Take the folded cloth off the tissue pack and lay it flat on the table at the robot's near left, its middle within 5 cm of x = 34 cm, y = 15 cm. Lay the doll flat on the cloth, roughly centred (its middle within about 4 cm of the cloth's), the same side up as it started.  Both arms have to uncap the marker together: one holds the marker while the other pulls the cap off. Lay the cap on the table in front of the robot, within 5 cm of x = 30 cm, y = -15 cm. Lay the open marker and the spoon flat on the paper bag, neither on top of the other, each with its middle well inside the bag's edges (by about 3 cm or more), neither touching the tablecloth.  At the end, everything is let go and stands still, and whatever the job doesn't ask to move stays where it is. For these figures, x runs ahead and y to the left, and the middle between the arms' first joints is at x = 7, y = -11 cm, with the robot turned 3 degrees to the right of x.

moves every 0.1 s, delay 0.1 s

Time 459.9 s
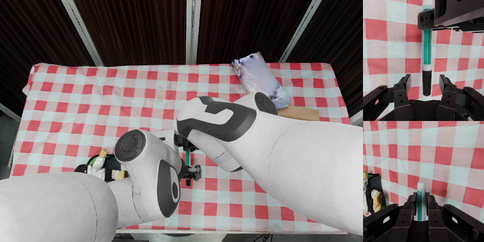C567 R503702314453588501588547500014e551560241 L501703290534594499594466500048e441558234

L500497498
L500497498
L500497498
L500497498
L500497498
L500497498
L499497498500500499460
L499498498500500500460
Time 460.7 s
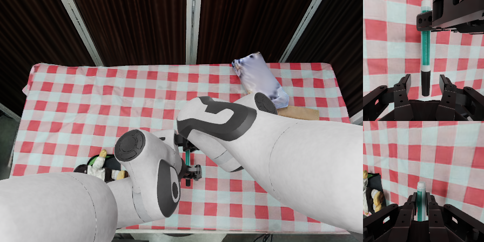C567 R502702313452588501588548500014e551560241 L501703290534594500594466500047e440558234

L498499498500500500460
L498500497500500500471
L498501498500500500486
L498501498500500500486
L498500498500500500486
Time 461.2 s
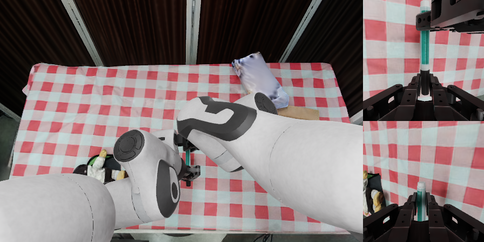C567 R502702313452588501588548500014e551560241 L502702290535594500594465500014e440558234

L498500498
R501499503 L498500497
R501499506 L499501495
R501499512 L499501492
R502499517 L499501490
R501500524 L499500488
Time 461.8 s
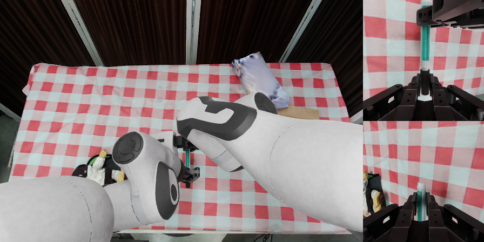C567 R503702314453588501588547500014e552561242 L501703288535594500594465500014e439558233

R500500527 L500500487
R504501531498501499490 L500500488
R507502533 L502500488
R518503528498502497490 L505503490500499504490
R526504522498502495490 L507506492500499507490
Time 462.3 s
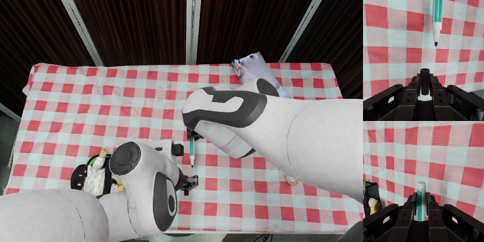C567 R506702323454589502589546501014e557562248 L500703283535594499594465500014e437558231

R534504514498503494490 L508510496500499511490
R538503509498503493490 L508514500501499513490
R539502506497503492490 L507519503500499514490
R541501504497502491490 L505523505500499515490
R543501502497502491490 L505526506499499515490
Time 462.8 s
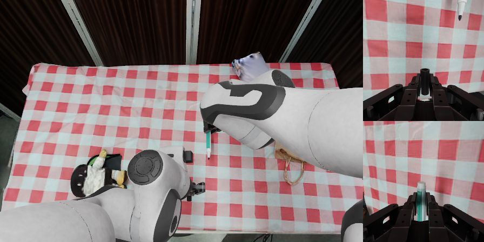C567 R521704330460592503592540498014e562564251 L502705279524597500597476499014e439558230

R544500501497503491490 L508526507499498514490
R546499500497503491490 L510525507499498512490
R547499499497503491490 L511524507498498511490
R547498499497503490490 L511523506498498511490
R547498499497503490490 L510522506497499511490
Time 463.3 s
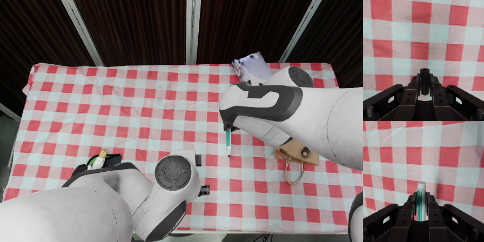C567 R538707332469595503595531496014e564564252 L502710279509600502600491499014e446559234

R546498499497503490490 L509521506497499508490
R546497500497503491490 L508521506497499506490
R546497501497503491490 L506521507498498505490
R546497502497503491490 L505521507498498504490
R546497504498503491490 L505520508498498503490
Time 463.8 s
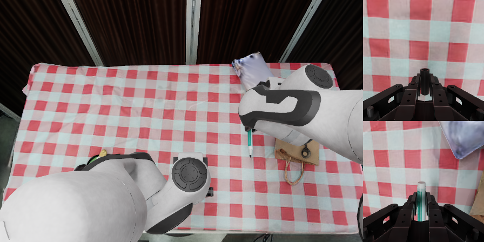C567 R556709332479598502597521493014e568564252 L504714279503600501600497499014e451560239

R546497505498504492490 L505519509
R545499506498504493490 L505518510
R546500507498503493490 L505518510
R545503508498503493490 L505516509
R544505508498503493490 L505515509
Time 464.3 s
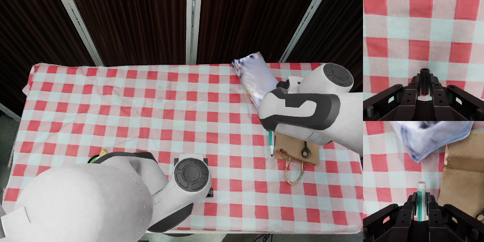C567 R574709333488599502599512491014e571565252 L503717278502600501600498499014e453561242

R530503508498503495490 L506514509
R526504508498504495490 L506513509
R524504508499504494490 L506512509
R520502508499503494490 L506511508
R518504508500503494490 L506511508
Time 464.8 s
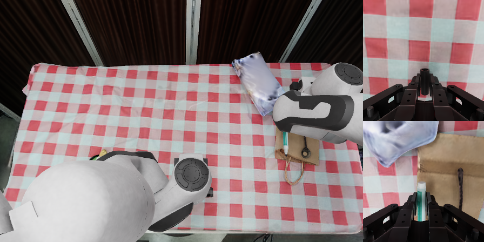C567 R586712334493600501599507489014e575567255 L504718279501600501600499499014e454562243

R515504509500503494490 L504511507
R513505509500503494490 L502511504
R509503509500503495490 L499509501
R506503509501502496490 L499505499
R504504509501502497490 L499501498
